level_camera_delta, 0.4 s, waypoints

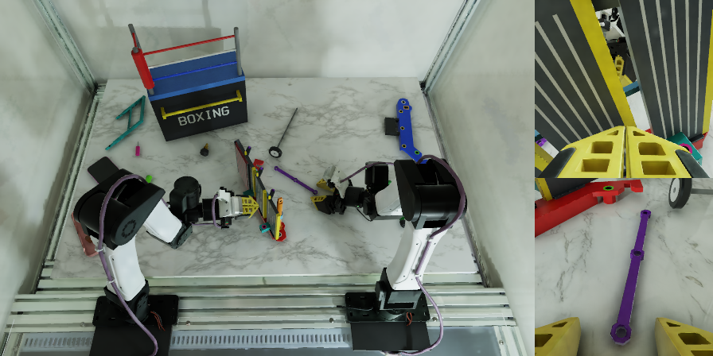R 150 934 492, -84 42 36, 40 2 92, 46. L -28 855 407, 98 15 15, 10 28 -96, 0. Camera 946, 0 87 50, 100 -1 0

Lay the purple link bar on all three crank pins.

R501497502502500500501 L483501495500500500500
